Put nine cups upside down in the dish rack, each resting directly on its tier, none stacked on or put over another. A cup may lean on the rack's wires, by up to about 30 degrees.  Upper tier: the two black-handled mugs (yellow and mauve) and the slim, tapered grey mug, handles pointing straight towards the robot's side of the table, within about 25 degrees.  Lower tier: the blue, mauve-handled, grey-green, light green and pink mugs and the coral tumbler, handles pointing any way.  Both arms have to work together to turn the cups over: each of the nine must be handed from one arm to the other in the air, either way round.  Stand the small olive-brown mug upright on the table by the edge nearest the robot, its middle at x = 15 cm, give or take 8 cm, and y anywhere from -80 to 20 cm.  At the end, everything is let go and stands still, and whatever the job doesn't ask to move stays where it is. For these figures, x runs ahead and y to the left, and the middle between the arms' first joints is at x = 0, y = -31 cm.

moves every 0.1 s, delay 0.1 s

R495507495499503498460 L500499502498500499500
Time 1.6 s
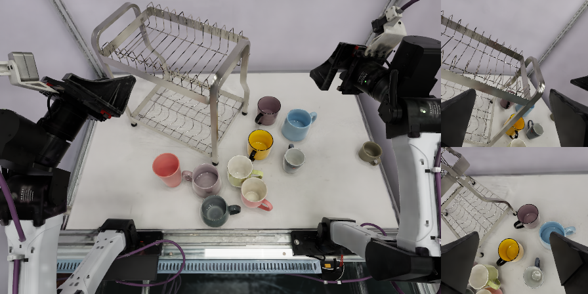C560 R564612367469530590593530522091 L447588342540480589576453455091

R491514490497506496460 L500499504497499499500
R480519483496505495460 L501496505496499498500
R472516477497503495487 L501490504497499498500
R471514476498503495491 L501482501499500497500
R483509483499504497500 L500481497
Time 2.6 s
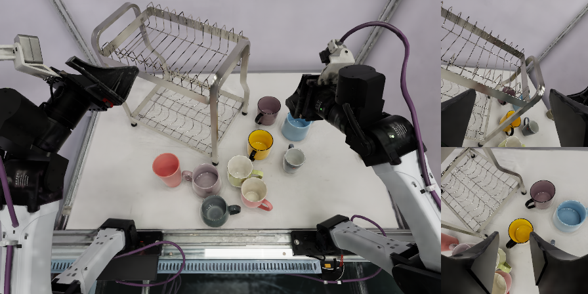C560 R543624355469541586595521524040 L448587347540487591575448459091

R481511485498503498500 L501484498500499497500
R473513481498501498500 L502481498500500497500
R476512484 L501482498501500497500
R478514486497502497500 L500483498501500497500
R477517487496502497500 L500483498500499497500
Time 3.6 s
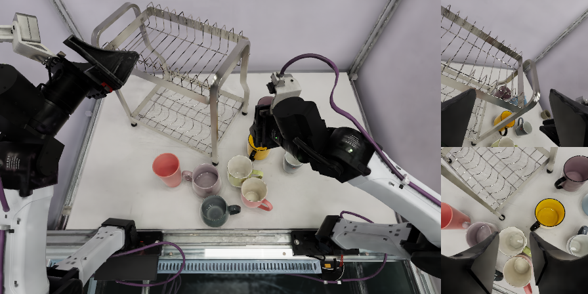C560 R521635342465549580594516531040 L450583351540492591573443463091

R474516487496499496500 L502479497501500497500
R474513488497499497500 L500482496502500497500
R473510488497499497500 L500484493503500498500
R466510486497498497500 L500483493504500498500
R471507488497498498500 L500483494504500498500
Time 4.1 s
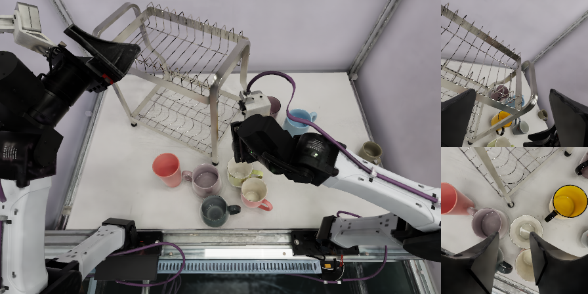C560 R508644335464557574592512536040 L451582352540494591572441464091

R471508490497498498500 L500484494504500498500
R470508492496498497500 L500485494504500498500
R463510491495497497500 L500485493504500498500
R468509492496497497500 L500485493504500498500
R469512494494496497500 L500485493504500498500
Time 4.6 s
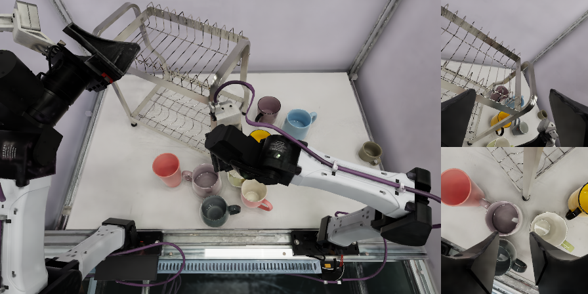C560 R495651332464564568591508541040 L451581353540494591572441464091

R467511495493496497500 L500486494504500499500
R460511497492495497500 L499490496
R466511497492495497500 L500495498
R468515499491495496500 L500498499
R468514502490495495500
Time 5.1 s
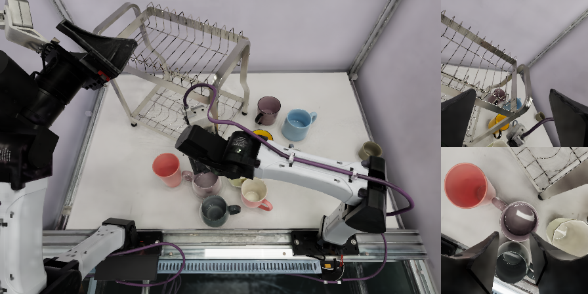C560 R482658332465571561590506544040 L451578351540491591571441463091

R463513508490495496500
R471512506491495496500
R480512509492496496500
R486507509493496496500
R484502511494496498500
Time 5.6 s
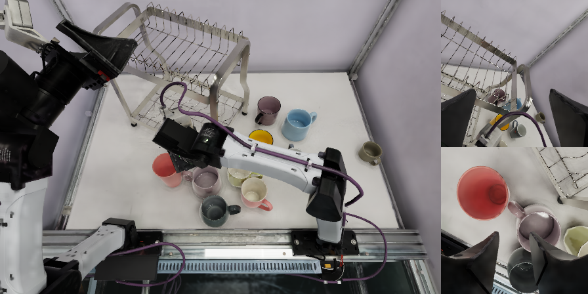C560 R469664335466579551588508547040 L451578351540491591571441462091

R486503510495496497500
R491506507495496496500
R494505505496496496500
R496503504496496497500
R496501504497497498500 L500502501
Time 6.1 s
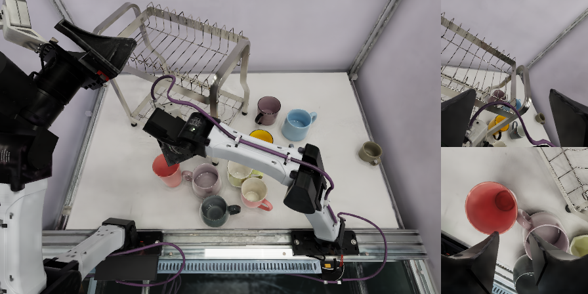C560 R463666339466582546587510548040 L451577351540490591571441462091

R496500504498497498500
R496501504498497498500
R497501503498497498500
R499501502499498498500
hold
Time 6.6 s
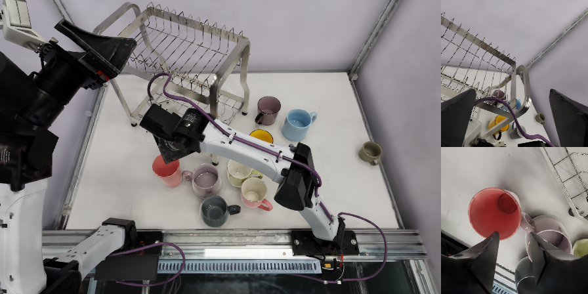C560 R461667341465583543587511549040 L451577351540490591571441462091

R502499500
R501498501
R501497501
R501498501
hold
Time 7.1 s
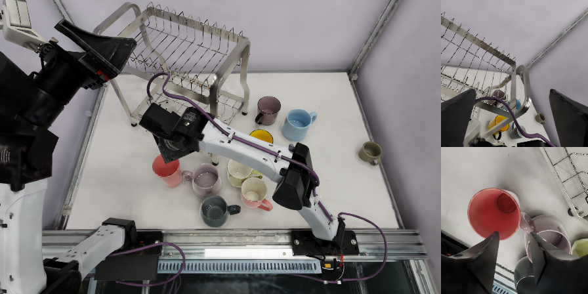C560 R461667341466584543586510549040 L451577351540490591571441462091

hold
hold
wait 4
R493512504501500502500
R487524508501500503500
R486526508501500503500
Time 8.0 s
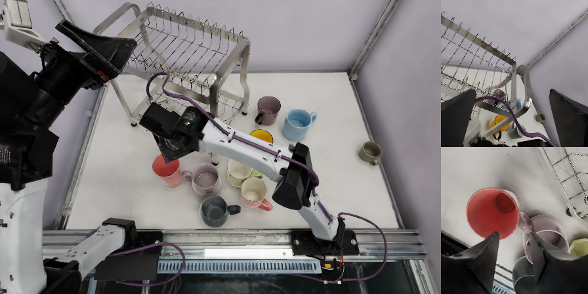C560 R461668341466584542586510550040 L451577351540490591571441462091

R489528507
R491526506
R493525505
R494519504501500502500
R494511505501500503500
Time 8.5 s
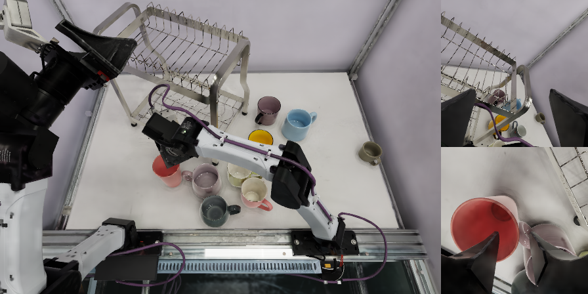C560 R460680343467585541586509550040 L451577351540490591571441462091

R495509504
R497513503
R499515501
R499512501500500500500
R499512501
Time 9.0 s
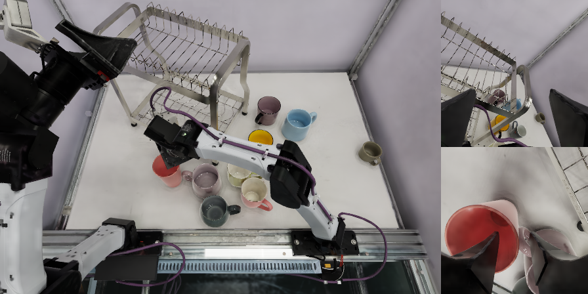C560 R459683344466584542586510550040 L451577351540490591571441462091

R499511501
R499511500
R500509500
R500507500
R500507500
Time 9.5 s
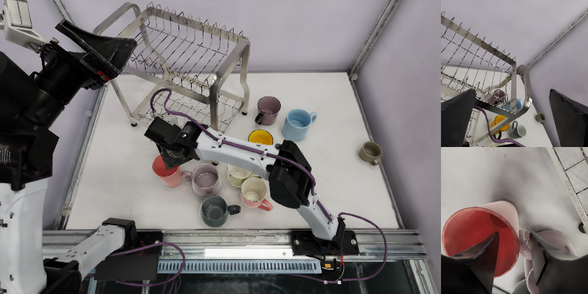C560 R459684344466584542586510550040 L451577351540490591571441462091

R500507500
R500506500
R500503500
hold
hold
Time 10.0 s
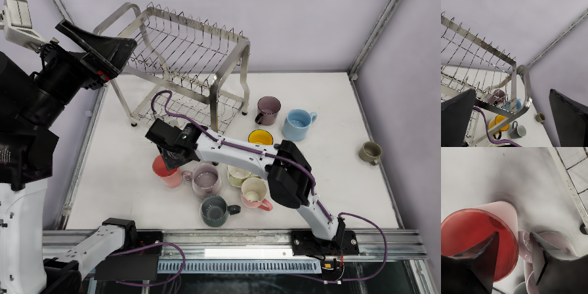C560 R459687344466584542586510550040 L451577351540490591571441462091

hold
hold
hold
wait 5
R500498500500500500460 L501500499499499496500
R500499500500500500460 L501500499498498493500
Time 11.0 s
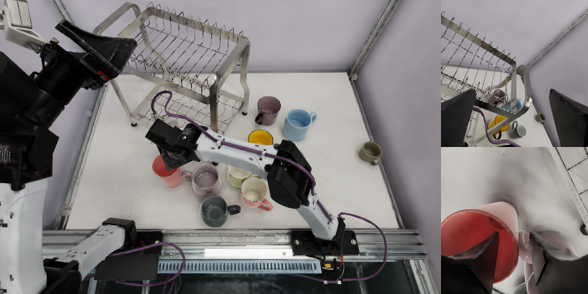C560 R459687344466584542586510550033 L451577351540490591571441462091

R500498500500500500474 L505502496498499490500
L507502493498499489500
R503499498500500498500 L508502491498499488500
R507500497499500497500 L507500490499498487500
R505486499499500497496 L507500491499498487500
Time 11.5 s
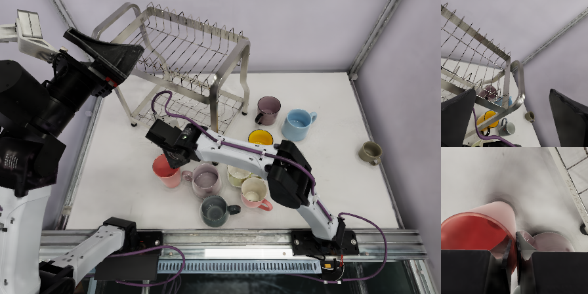C560 R459687344466584542586510550004 L454581349540491591565432465091

R504473501499500496496 L506501492498497486500
R498459500501501503496 L506500493498497487500
R491452499505502510496 L505500494498496487500
R493459496505503512496 L503500496499496489500
R498451487507503517496 L504501495499495489500
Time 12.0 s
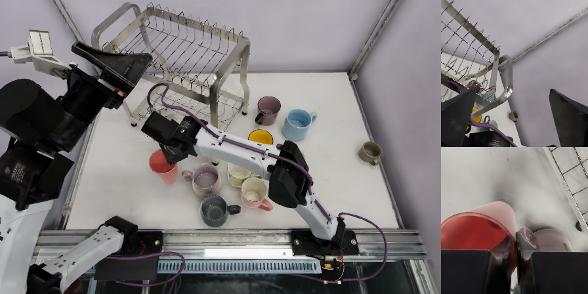C560 R458680344466584542586510550004 L459584345540490591555423467091

R500439482510504524496 L505502493498495488500
R498439483510504524496 L504501494499496489500
R499436481511504527496 L504501493498495489500
R501440483510505529496 L504502494498495488500
R508456484508505525496 L506502493498496489500
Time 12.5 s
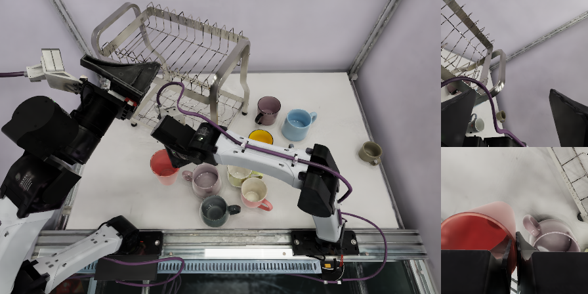C560 R463669337454575547584519550004 L464586341538489592546416471091

R513456483508505526496 L508506491498496489500
R512452485508504529496 L508506491497495488500
R512455486508504527496 L507505491497496488500
R516452487507503529496 L509506489496496487500
R518451489507502531496 L509507489496496487500
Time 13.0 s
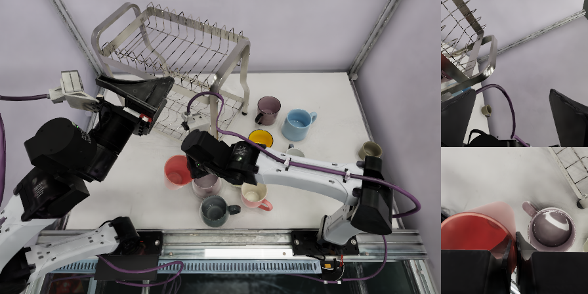C560 R474662329443563553581531550004 L471590335539488591536411473091

R517458491505502528496 L509508490496496489500
R520457494504501529496 L512510489495497488500
R519454497504499531496 L512510489495497487500
R517462498503499528496 L510509490495497488500
R522460500502498529496 L513511487495499488500
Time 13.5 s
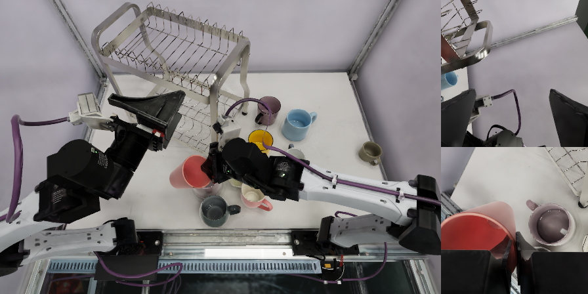C560 R486655325431546556572546552004 L478595329539488591523405478091

R522456501502496531496 L513511487494498488500
R520461501502496528496 L513512489495499489500
R523459502502496529496 L517516488494500490500
R522456502503494530496 L519518490494500490500
R521461501502493528496 L518518490494500491500
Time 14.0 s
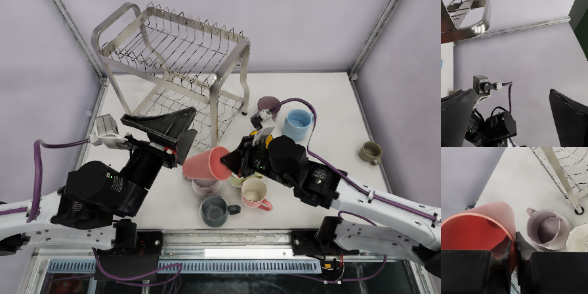C560 R499649328423527558560562551004 L484600323539488591510402483091

R526460504503494528496 L522521489494502492500
R525458504504494528496 L522522492495501492500
R528460504505493528496 L523523492495502491500
R530461507505494527496 L526527497495502492500
R530461506506494527496 L528527501495502491500
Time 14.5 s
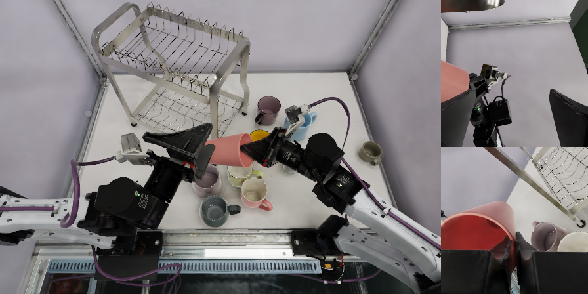C560 R513643335421507561544575549004 L493609319541490591500401489091

R529462506507493526496 L528528504495501491500
R518465499507492520496 L521520503497501493500
R515468498507493518496 L518516507497501493500
R512472498506493516496 L516514510498501494500
R515479502505495514496 L516516512498501496500
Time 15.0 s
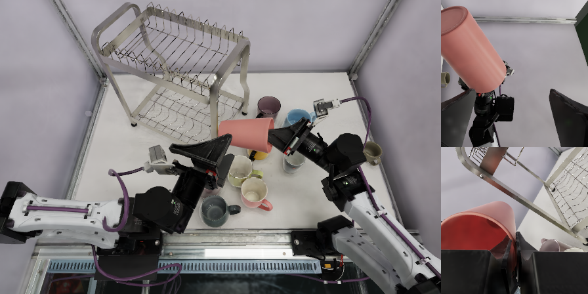C560 R525637341422488562527582551004 L502619320540492591493400494091

R516482505504497513496 L517519509
R512482502504497511496 L516516506499503499500
R509483499504496509496 L514512505499503498500
R507484497504497508496 L512511505
R506484498505497507496 L511511504
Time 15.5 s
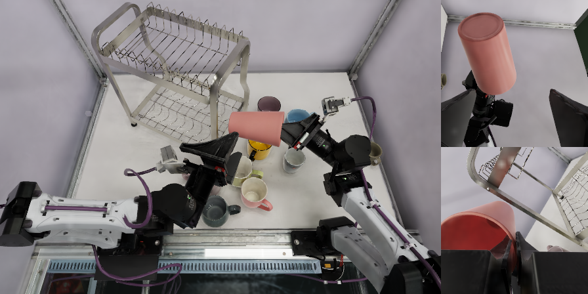C560 R531635345424479562519584550004 L506624323538492592489401496091

R505489499503497506496 L509510503
R503491498503498505496 L509510503
R501492497502498504496 L509511504
R500492495503498503496 L509510503
R500492496502498503496 L508509502
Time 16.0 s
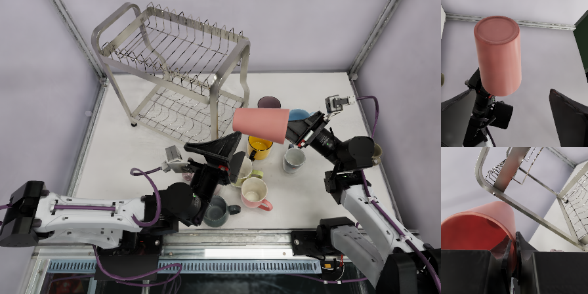C560 R533634345425476561515584552004 L508626325538492592487401496091

R500493496502498503496 L506507500
R500494497502499502496 L504506500
R500495498 L504506500
R500497499 L504506501500501503500
L504505501
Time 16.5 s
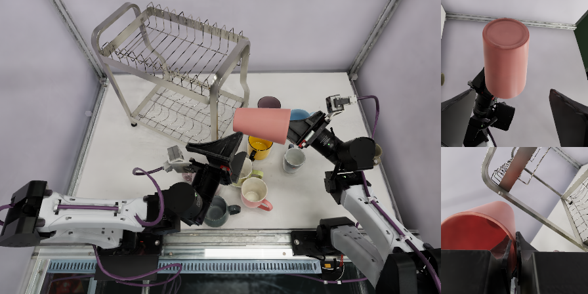C560 R533632344425473560513583554004 L509626325539491592486401496091

L503505500
L502504500
L501502500
L500502500
hold
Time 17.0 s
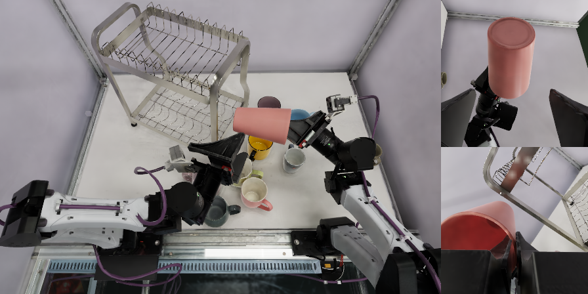C560 R533631344425472560512583554004 L509627325540492591488401497091

hold
hold
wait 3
L509498508501500502500
L518497516502501504500
L525495524502501503500
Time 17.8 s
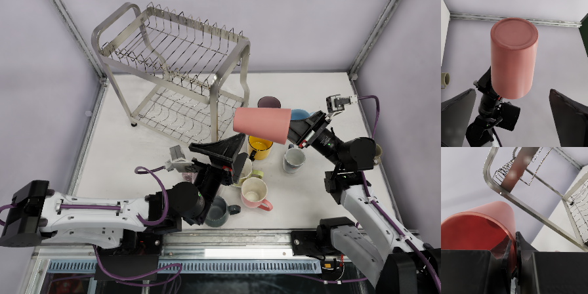C560 R533631344425472560512583554004 L510629326540493592490401497091

L527488524502501501500
L524484519502502499500
L519483515502502498500
L513485509502502498500
L510486508502502498500
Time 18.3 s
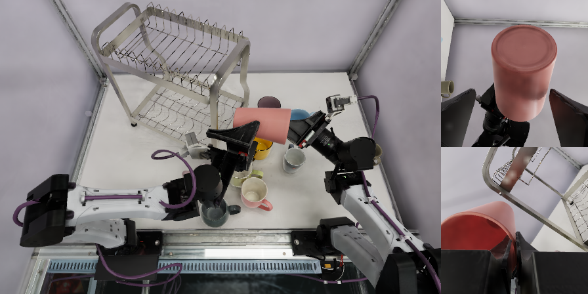C560 R533632344425473560512583554004 L518630335539494592495400496091

L509486507502501497500
L509485508502501497500
L510485508502500497500
L509486508502500498500
R499498499 L509486508
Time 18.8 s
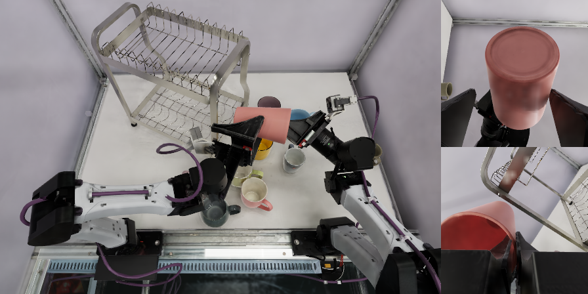C560 R533632345425473561513584553004 L521629338539494592495400496091

R499498499 L508487508
R500498499 L506488505
R500498499 L504488503
R500498499 L503489501
R499498498 L503489501
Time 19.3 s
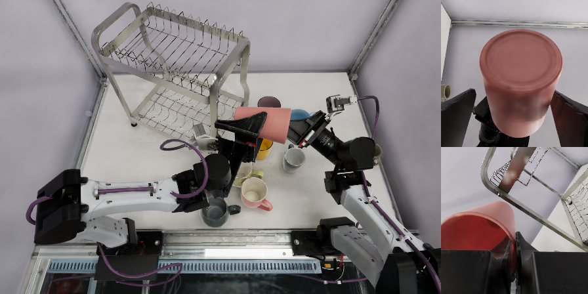C560 R533632345425473561513584553004 L522629340539494592494400496091

R499498498 L503489501
R499498499 L503489501
R500499499 L502490500
L501492500
L500495500
L500496500
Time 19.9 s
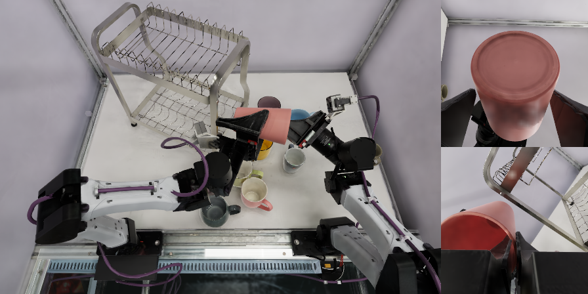C560 R533631344425472559512583554004 L523627341539493592494400495091

L499497500
L499498500
hold
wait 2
L499499500500500499460
L499499500500500499460
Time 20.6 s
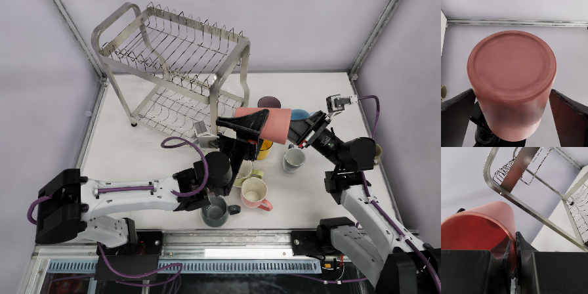C560 R533631344425472559512583554004 L523626341539492592494400494086

L499499500500500499460
L500500500500500499460
L500500500500500499460
L500500500500500499460
hold
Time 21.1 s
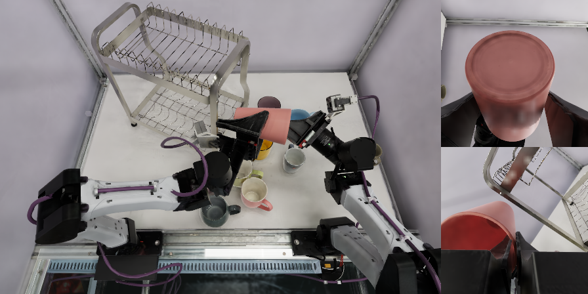C560 R533631344425472559512583554004 L523626341539492592493400494076

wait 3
R500501501499500501536
R500501501499500501536
R500501501499500501531
L500502500
L500503500
L500504500
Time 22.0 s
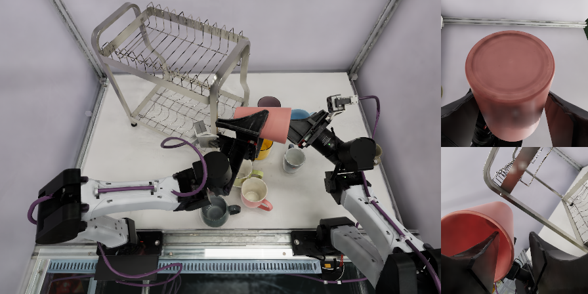C560 R533631344425472560512583554039 L523625341539491592492401494076

L500503500
R503499492500496499500 L497503502
R507497483501492499500 L494503504
R521497481500492499500 L486506499500499504490
R532497480501493499500 L478508493501499507490
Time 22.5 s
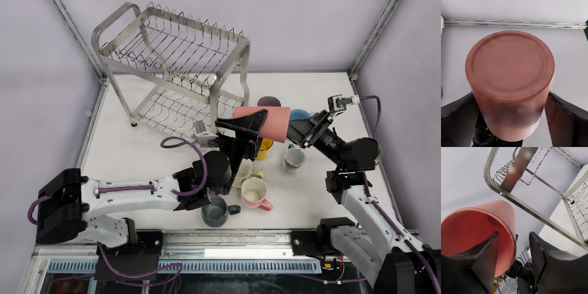C560 R535631344424473560511584553039 L523626342538492592492400494076

R530498482501494499500 L477505488502499507490
R523511489499497492500 L471502483503500508490
R516523496496499485500 L469503481504499509490
R510526500495500485500 L473506483503499510490
R504528501497501480500 L470510484504499512490
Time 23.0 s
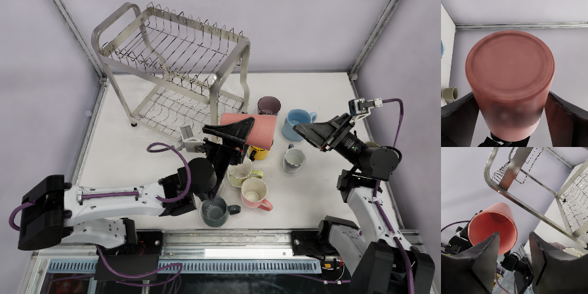C560 R548634342425477562516584551039 L514630338539493592499400493076

R496527501499500476500 L467514485504500514490
R493527498502497471500 L461521486505501518490
R491528495503495469500 L458521489506501519490
R493534495501493469500 L459520493506502519490
R496537493499492470500 L461524496506503521490
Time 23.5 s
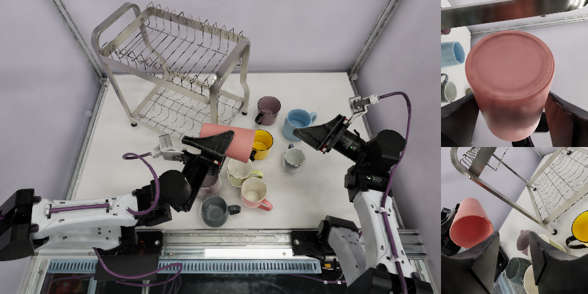C560 R548640343423497563540575553039 L500635333540493591512401488076

R499536493499492470500 L462527501506504522490
R502534493500492470500 L463528501506505522490
R504533493500491470500 L466527503507506522490
R505531491500491470500 L469527504507506522490
R506529491501490470500 L473525508508506521490
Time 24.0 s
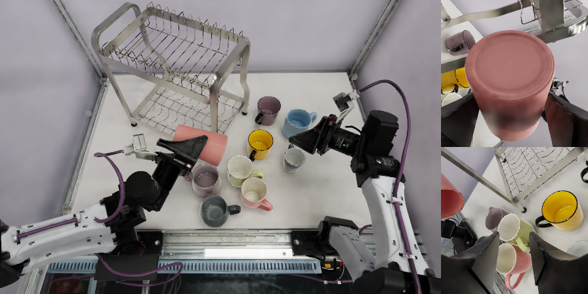C560 R548650344423524559560559555039 L482641336541493591528406480076

R506528491501490470500 L476524510509506521490
R507524492501490470500 L479521514510505520490
R509523493501490470500 L480517516511505519490
R510522494501490471500 L485512521513504518490
R511522494501490471500 L488505526516503517490
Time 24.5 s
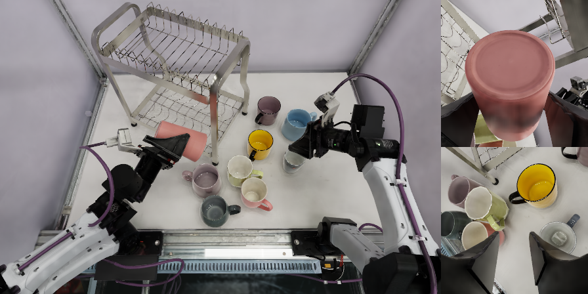C560 R551661344431551552572537560039 L468649345539494592548416475076

R511521495501490472500 L496504530516502516490
R510519496501491473500 L499505533515502516490
R508512497501492479500 L502495522515502511490
R507509497501493482500 L502490520515502509490
R506505498502494485500 L502483517516501507490
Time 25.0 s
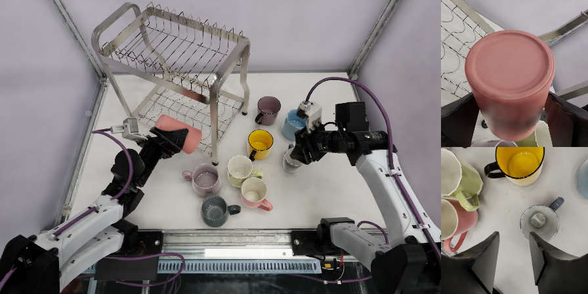C560 R554670343446571545574515566039 L464661358538500592565429473076

R504504498502494487500 L501488519513500507490
R502502497501494489500 L500491519511499506490
R502502497500494491500 L500485516511500505490
R501501497500495493500 L501478513512500503490
R500501497500494493500 L501476510511500501490
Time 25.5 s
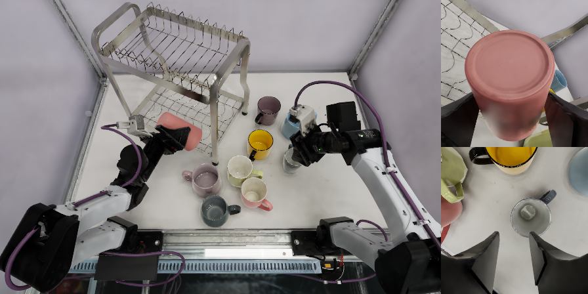C560 R556674343455578544573503568039 L464666364538501592571436471076

R498502496500493492500 L502475508510500500490
R497504495499493491500 L502477508508500500490
R498506495499493491500 L502480508507500500490
R499506495499493491500 L502481509506500500490
R500505495499494492500 L502483509506500500490
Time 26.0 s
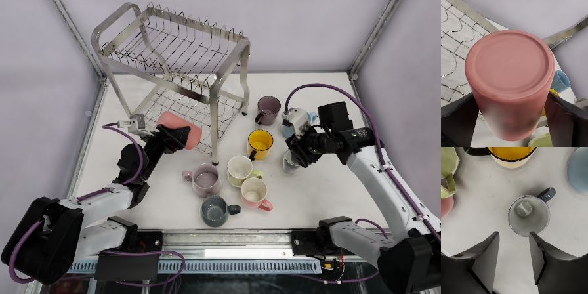C560 R556676343461582542570496571039 L463667365538501592572437471076

R499504495498494494500 L502481508507500500490
R499502495498495496500 L502479506507500500490
R499501495498496498500 L502477506508500499490
R498499494498496499500 L502476506508500499490
R497499494499496500500 L502476506508500499490
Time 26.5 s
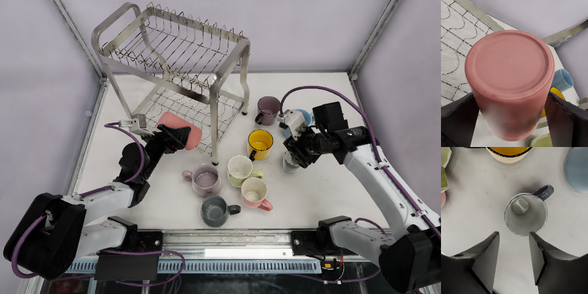C560 R556677343465584541568492573039 L463668366538502592573437472076

R497498494499496500500 L501478505508500499490
R497498497 L501485503506500500490
R498497498 L500493500
R498496500 L500498500
R497496501
